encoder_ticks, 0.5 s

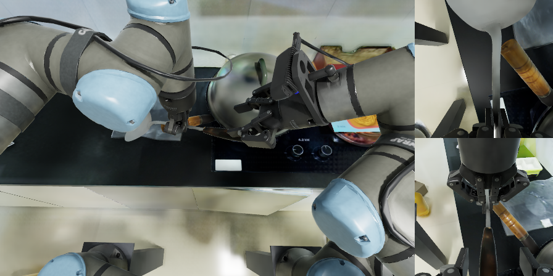R joints -53 -57 -127 -47 117 -29, 320 -76 339, 19 70 -68, 96 -26 0, 58. L joints -107 -79 -104 -88 89 -92, 350 48 263, 0 2 -100, 96 -27 0, 9. Camera 86 -20 727, 45 1 -90, 2 -100 0
1446,1395,604,1509,3374,1718,58,826,1144,869,1046,3066,998,9

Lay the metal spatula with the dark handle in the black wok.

1536,1394,505,1678,3278,1768,46,826,1144,869,1047,3066,998,0
